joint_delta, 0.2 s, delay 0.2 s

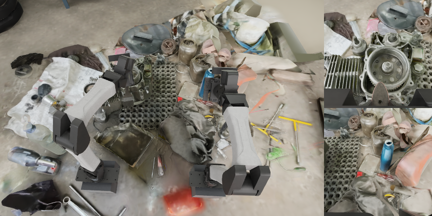R joints 1 72 71 -41 0 1, 335 -264 359, 74 1 -67, 1 -100 0, 73. L joints -22 96 85 -35 -26 -25, 423 162 324, 74 17 -65, 23 -97 0, 27. Camera -146 -41 1073, 49 2 -87, 4 -100 1

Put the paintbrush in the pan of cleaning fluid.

L449392348490379354473
